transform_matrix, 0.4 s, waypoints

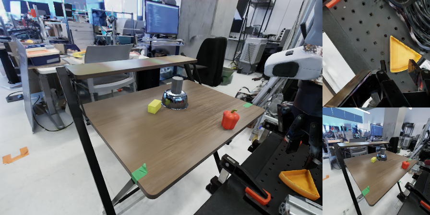R 252 49 68, -12 -20 -97, -86 51 0, 39. Camera 256 427 282, 67 -57 -48, -62 -78 8
matrix: -0.496 -0.859 -0.125 0.252 -0.835 0.512 -0.203 0.049 0.238 0.003 -0.971 0.068; gripper: 0.039

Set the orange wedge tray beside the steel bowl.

matrix: -0.501 -0.856 -0.125 0.251 -0.830 0.517 -0.210 0.041 0.244 -0.001 -0.970 0.019; gripper: 0.028
